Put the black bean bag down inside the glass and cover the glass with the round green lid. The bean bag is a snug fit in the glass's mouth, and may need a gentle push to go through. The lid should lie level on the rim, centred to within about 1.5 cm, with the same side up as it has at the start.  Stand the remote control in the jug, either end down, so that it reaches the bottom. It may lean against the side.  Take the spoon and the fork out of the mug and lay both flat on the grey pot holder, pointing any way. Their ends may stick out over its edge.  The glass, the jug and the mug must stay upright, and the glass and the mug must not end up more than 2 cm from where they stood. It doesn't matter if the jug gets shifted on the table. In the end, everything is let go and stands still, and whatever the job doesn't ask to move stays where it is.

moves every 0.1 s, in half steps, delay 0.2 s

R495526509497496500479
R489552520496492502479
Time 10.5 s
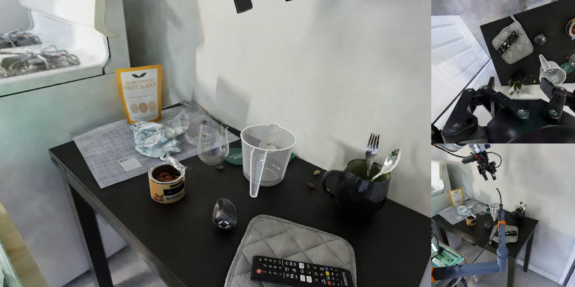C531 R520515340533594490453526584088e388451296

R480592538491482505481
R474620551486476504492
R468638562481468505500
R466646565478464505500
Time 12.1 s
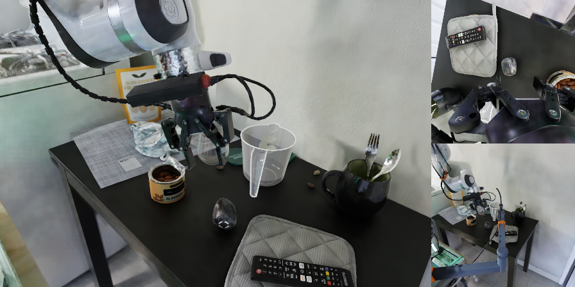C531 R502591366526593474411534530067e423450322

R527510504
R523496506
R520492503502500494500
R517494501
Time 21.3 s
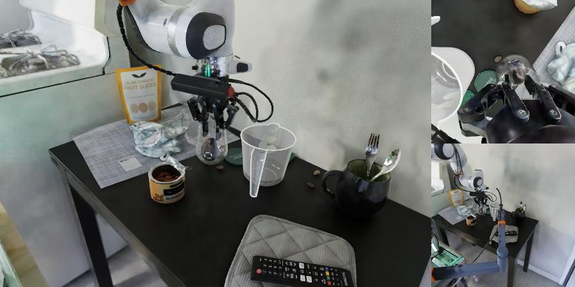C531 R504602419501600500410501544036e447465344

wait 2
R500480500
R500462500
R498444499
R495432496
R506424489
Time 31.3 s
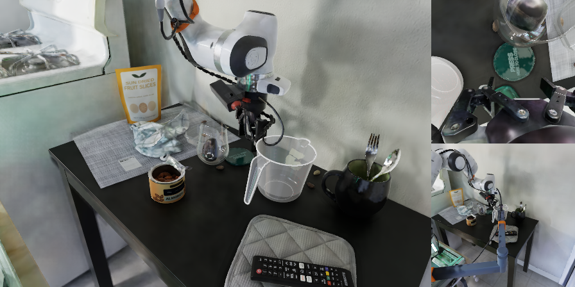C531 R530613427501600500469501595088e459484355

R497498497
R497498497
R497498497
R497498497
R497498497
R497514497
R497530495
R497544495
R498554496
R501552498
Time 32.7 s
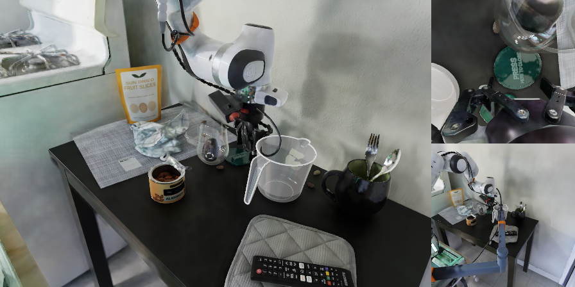C531 R529621425500600499469501595088e461487356

R506506505
R506506505
R506506505
R506506505
R505506504
R505504504
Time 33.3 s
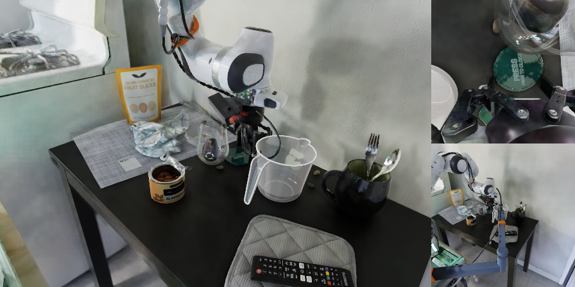C531 R529622425500600499469501595088e461488357

R503504503
hold
hold
hold
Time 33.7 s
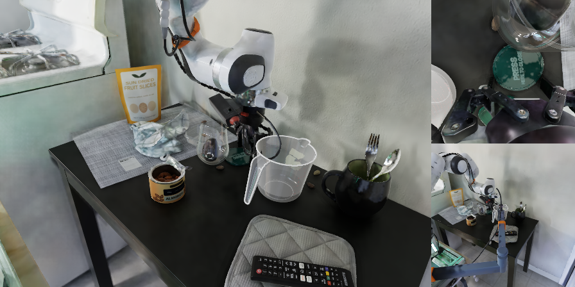C531 R530623426501600499469501595088e461489357

hold
hold
R498498499500500500478
R498498499500500500478
R498498499500500500479
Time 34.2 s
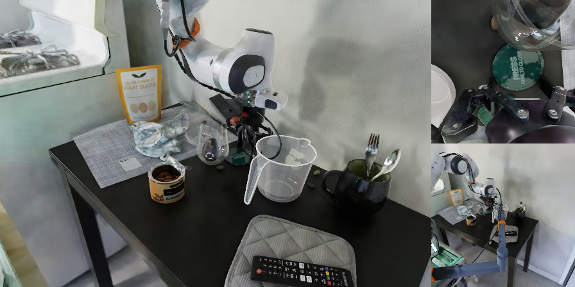C531 R530623426501600499469501595086e462489357

R497498497499500502487
R497498497499500502487
R497498497499500502487
hold
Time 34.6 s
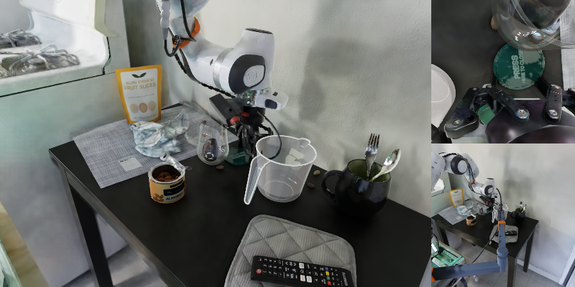C531 R530623426501600499469501595078e462489357

hold
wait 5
R504496508
R511494519
R515490530
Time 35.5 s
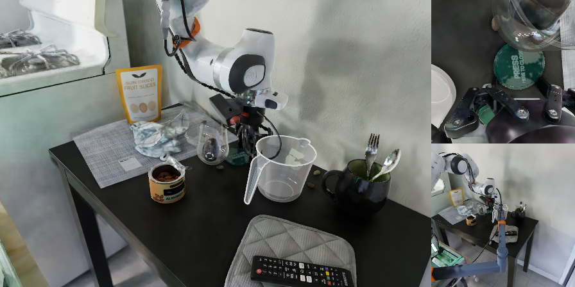C531 R530623426500600499469501595078e461489357

R518488538
R516474534
R514460527
R511436519
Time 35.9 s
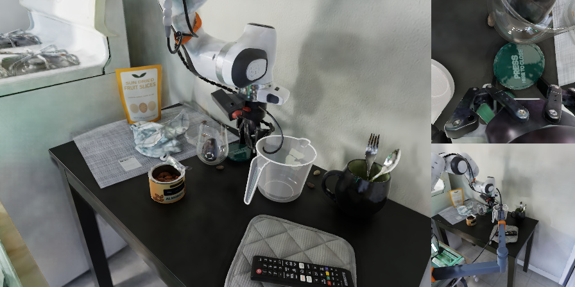C531 R531619429500600498469502595078e461489358

R507412511
R501384506
R496364502
R484360497
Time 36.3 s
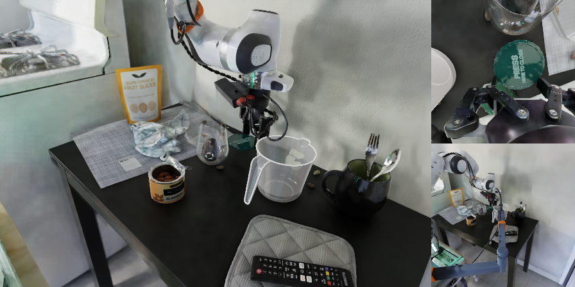C531 R534609431501600498469502595078e459486357

R474364494
R453396485
R433426474
R438462475
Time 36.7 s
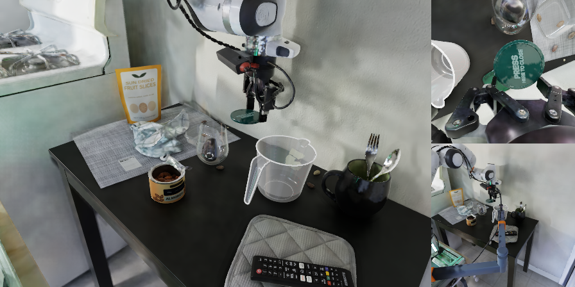C531 R534589431502600498469503595078e455478353

R451484481
R466496488505500504490
R477502494506500502490
R483502499506500502490
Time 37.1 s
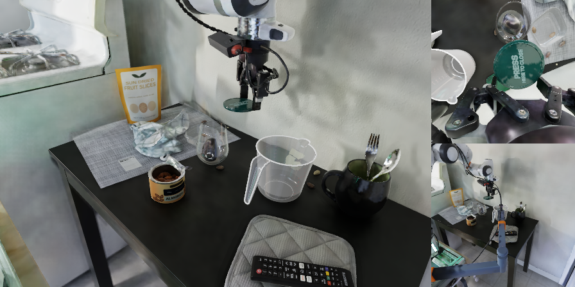C531 R529584429501600497469504595078e451472350

R486500502506500502490
R489498504507500501490
R493498505507500501490
R496498502
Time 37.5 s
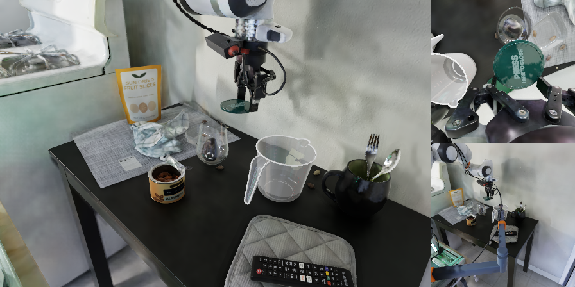C531 R526584428501600497469503595078e450471349

hold
hold
hold
hold
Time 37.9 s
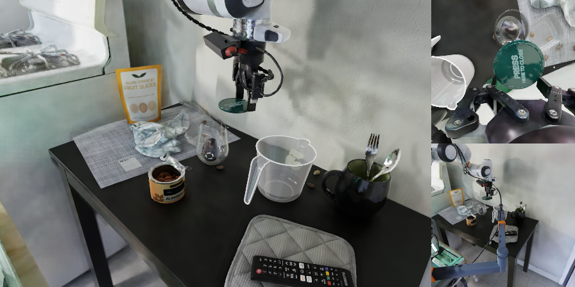C531 R526584428501600499470501595078e449470348

hold
hold
hold
hold
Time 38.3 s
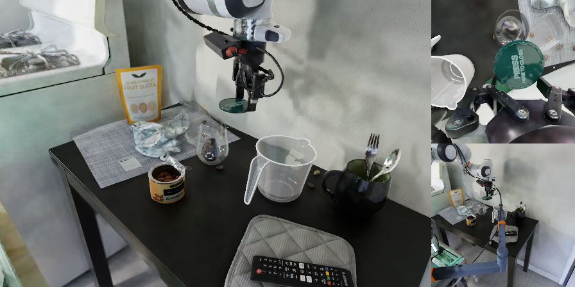C531 R526584428501600500469501595078e450470348

hold
R481506492
R458512482
R435520469
R419520458
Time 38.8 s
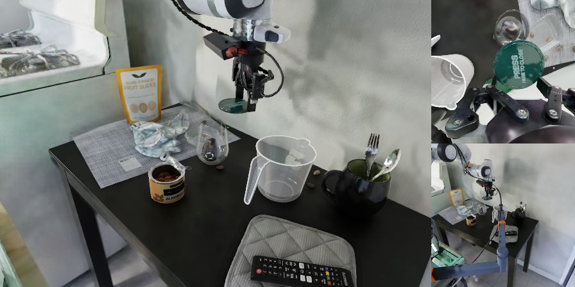C531 R524585428500600500468500595078e449469348

R424522457
R435524463
R457528473
R474532484
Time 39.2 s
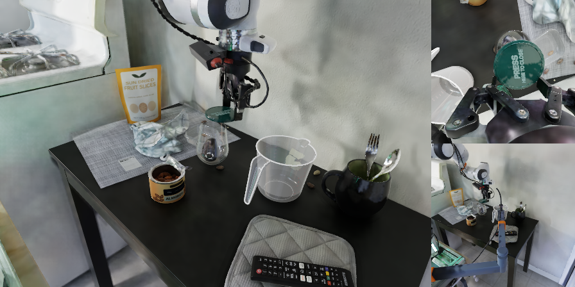C531 R515590423500600500466500594078e446466346

R486532492498506499490
R493528497498506499490
R499520502498506499490
R501514506498506499490
